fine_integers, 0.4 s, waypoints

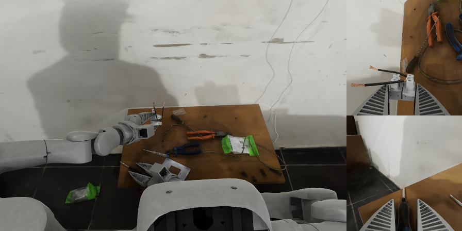R 452 183 19, 58 74 -35, 78 -62 0, 37. L 607 97 146, 70 -46 -54, -62 -3 -78, 47. Camera -58 24 917, 67 -1 -75, -5 -100 -3
45236,18300,1917,-20127,-9713,-14019,3719,60716,9676,14626,-16020,19597,-13082,4675

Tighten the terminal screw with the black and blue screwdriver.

45019,18488,1158,-19929,-9848,-13960,3706,60729,9671,14564,-16023,19566,-13079,418
